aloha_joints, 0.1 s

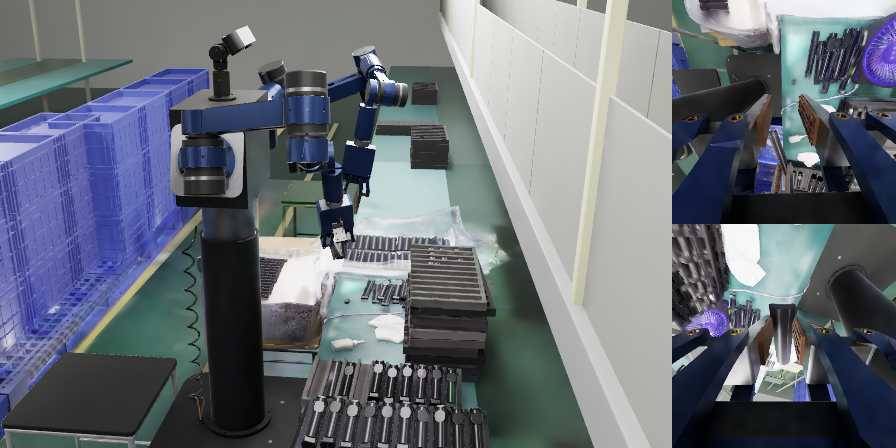R joints 3 41 -132 -95 -47 -9, 255 -77 227, 1 45 -89, -95 -28 -16, 20. L joints -18 61 -90 61 -84 14, 268 112 286, -16 0 -99, 99 0 -16, 28. Camera 430 -1775 928, -10 93 -34, 99 11 0
[-0.314, 1.066, -1.577, 1.070, -1.462, 0.251, 0.37, 0.053, 0.712, -2.297, -1.652, -0.820, -0.153, 0.26]

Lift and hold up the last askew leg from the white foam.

[-0.314, 1.066, -1.577, 1.070, -1.462, 0.251, 0.37, 0.049, 0.702, -2.302, -1.647, -0.816, -0.171, 0.00]
